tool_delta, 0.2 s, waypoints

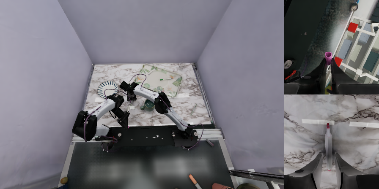R -95 942 467, -10 96 26, 99 8 9, 23. L -105 828 194, 68 51 -52, 41 -86 -30, 11. Camera 959, 0 87 49, 100 0 0

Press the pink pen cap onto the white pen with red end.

R501499507501501500499 L500500500500500500489
